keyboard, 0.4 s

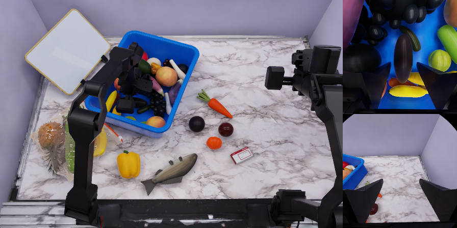R 358 667 517, 3 63 77, 100 0 -4, 86. L -151 909 574, -2 100 -2, -10 -2 -100, 58. Camera 948, 0 87 49, 100 0 0

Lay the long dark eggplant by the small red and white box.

L> a1 f14 w1 x42
